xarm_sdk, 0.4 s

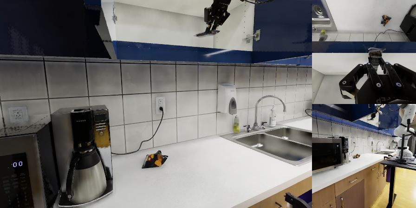R 563 -79 711, 54 2 -84, -4 100 0, 28. Camera -42 468 465, 91 -38 -13, -39 -92 -3
arm.set_servo_cartesian([562.9, -79.1, 710.9, -179.7, 32.8, -177.8])
arm.set_gripper_position(275)

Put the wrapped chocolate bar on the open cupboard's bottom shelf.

arm.set_servo_cartesian([629.7, -83.7, 698.3, -180.1, 32.1, -179.7])
arm.set_gripper_position(0)
